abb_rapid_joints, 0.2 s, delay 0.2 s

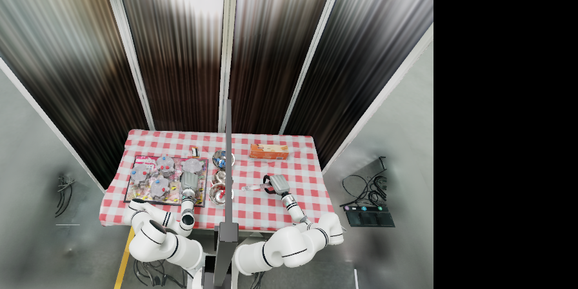R joints 25 -94 10 -60 -96 63 13, 415 -227 75, 7 74 -67, 89 26 37, 24, tips -22 99 110, -39 120 136, -35 88 77, -47 85 61, -66 89 51. L joints -37 -111 -21 -113 35 99 102, 366 173 109, 12 6 -99, 99 -12 11, 97, tips 9 74 136, 22 157 141, 29 86 94, 42 85 73, 60 88 60. Camera -195 20 1352, 56 2 -83, 7 -100 2
T_ROB_R: MoveAbsJ [25.0,-94.2,9.8,-60.0,-95.9,62.8,13.1], vmax, fine, tool0;
T_ROB_R: g_MoveTo 23.7;
T_ROB_R: Set_thumb [-21.8,99.3,110.1];
T_ROB_R: Set_index [-38.9,119.9,135.6];
T_ROB_R: Set_middle [-34.8,87.9,76.9];
T_ROB_R: Set_ring [-47.3,84.8,61.4];
T_ROB_R: Set_little [-66.1,89.4,50.6];
T_ROB_L: MoveAbsJ [-37.5,-111.4,-20.9,-112.7,35.0,98.8,101.7], vmax, fine, tool0;
T_ROB_L: g_MoveTo 96.7;
T_ROB_L: Set_thumb [8.8,73.5,136.0];
T_ROB_L: Set_index [21.6,156.8,141.1];
T_ROB_L: Set_middle [28.8,85.8,94.3];
T_ROB_L: Set_ring [41.7,85.3,72.7];
T_ROB_L: Set_little [59.6,88.2,60.4];

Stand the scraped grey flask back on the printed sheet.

T_ROB_R: g_MoveTo 0.0;
T_ROB_R: Set_thumb [-22.0,99.0,110.7];
T_ROB_R: Set_index [-38.8,119.0,135.3];
T_ROB_L: MoveAbsJ [-42.4,-127.1,-31.7,-100.3,35.3,112.2,103.1], vmax, fine, tool0;
T_ROB_L: g_MoveTo 103.0;
T_ROB_L: Set_thumb [8.8,74.1,135.7];
T_ROB_L: Set_index [21.7,156.5,141.1];
